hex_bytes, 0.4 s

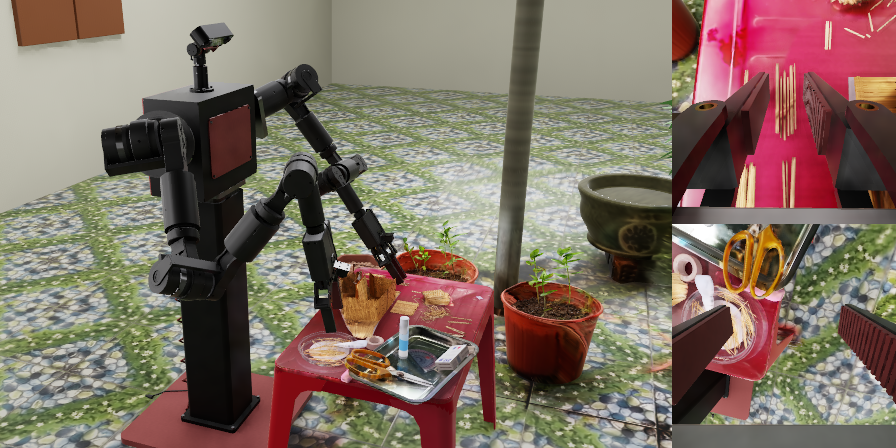R -3 713 1352, 18 98 9, -16 12 -98, 81. L 191 862 1903, 54 82 -20, -35 0 -94, 27. Camera 886, 0 34 94, 100 0 0

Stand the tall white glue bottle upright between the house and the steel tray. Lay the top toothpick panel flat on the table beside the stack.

9BA70C988A71AFA3832C0A3886969985A73F716980
